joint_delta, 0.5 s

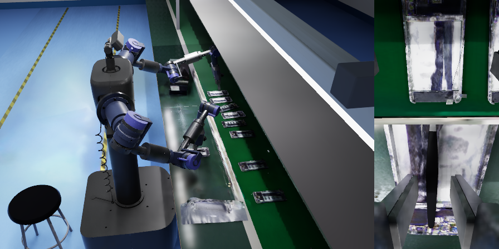R joints 145 -99 -119 -64 29 118 53, 374 -5 37, -14 1 -99, -1 -100 -1, 25. L joints 34 54 -84 -45 -28 94 6, 672 714 76, 17 0 -99, -1 -100 0, 90. Camera 110 -1553 1289, 12 82 -56, 99 -14 0

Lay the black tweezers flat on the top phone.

R511499507491503523507540 L500500500500500500500499
